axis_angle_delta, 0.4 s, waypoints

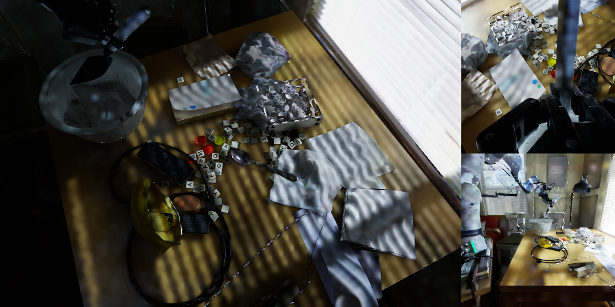R 660 133 309, 31 -58 -75, -90 -43 -4, 19. Camera 439 -352 749, 34 30 -89, 65 -76 -1

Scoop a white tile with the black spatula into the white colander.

position: 0.7 0.7 -2.8; rotation: 0.89 0.42 0.19 18.2; gripper: 0.0
